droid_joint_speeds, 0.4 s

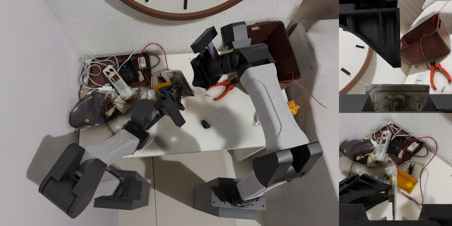R joints 17 100 103 -63 -32 -29, 348 -43 233, 25 64 -73, 85 -51 -16, 26. L joints -28 79 26 53 14 45, 356 26 179, 74 -67 -1, -48 -52 -71, 23. Camera -25 31 855, 38 2 -93, 7 -100 1

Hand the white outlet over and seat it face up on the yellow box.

[0.00, 0.00, 0.00, 0.00, 0.00, 0.00, 0.64, 0.01, 0.00, 0.00, 0.00, 0.02, -0.01, 1.00]
